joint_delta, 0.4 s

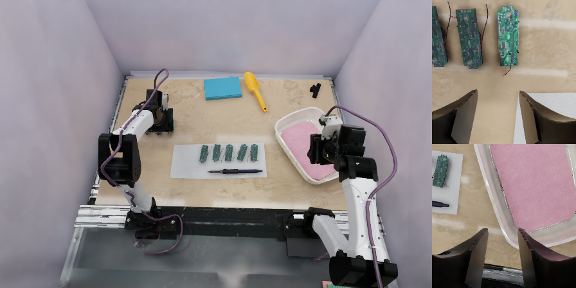R joints -6 49 54 -52 -12 -11, 229 -296 212, 68 13 -72, 19 -98 0, 39. L joints -1 100 69 -32 -2 -4, 386 301 77, 44 3 -90, 7 -100 0, 53. Camera -163 24 977, 47 4 -88, 5 -100 -2

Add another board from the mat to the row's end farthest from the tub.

R500500500500500500501 L296413416493426330501
